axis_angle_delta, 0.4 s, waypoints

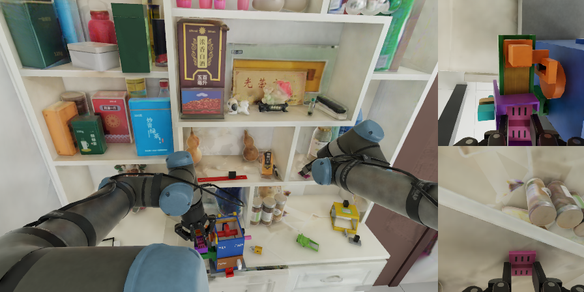R 639 -321 270, 47 27 -84, -49 87 0, 25. L 425 102 153, -11 -20 -97, 11 -98 19, 25. Camera -95 108 817, 86 -9 -50, -8 -100 3

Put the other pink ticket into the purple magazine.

right gripper: 0.0
left position: -0.1 0.0 -0.5; rotation: 0.17 0.84 -0.52 0.1; gripper: 0.0
